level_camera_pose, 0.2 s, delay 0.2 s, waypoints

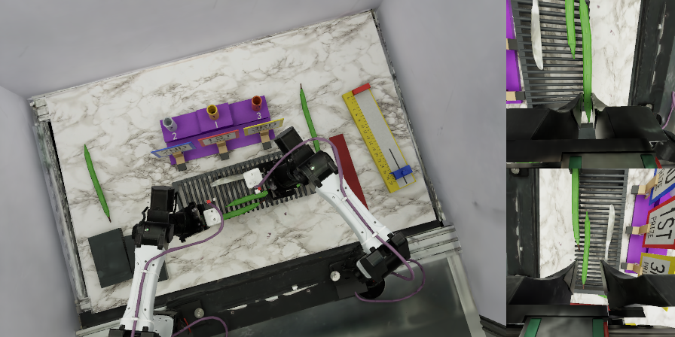R 42 1169 87, -64 72 -25, -34 3 94, 50. L -147 1217 -18, 63 77 11, 31 -13 -94, 16. Camera 1342, 0 99 11, 100 0 0
R510792272436572475466503594050 L463804246563577511531487406016

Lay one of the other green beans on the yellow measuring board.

R508787269430565470460499592050 L467799253567571519529498404000
